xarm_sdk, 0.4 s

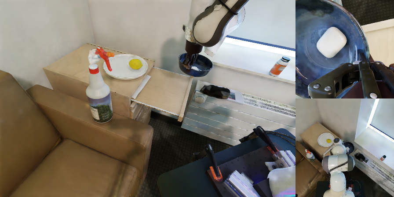R 567 -11 98, 10 -16 -98, -55 82 -19, 6. Camera 62 417 484, 66 -28 -70, -33 -94 7
arm.set_servo_cartesian([566.7, -10.9, 98.3, -169.3, -0.6, -146.1])
arm.set_gripper_position(60)

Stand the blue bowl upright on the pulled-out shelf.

arm.set_servo_cartesian([549.1, 51.2, 98.4, -168.7, -0.2, -136.6])
arm.set_gripper_position(0)
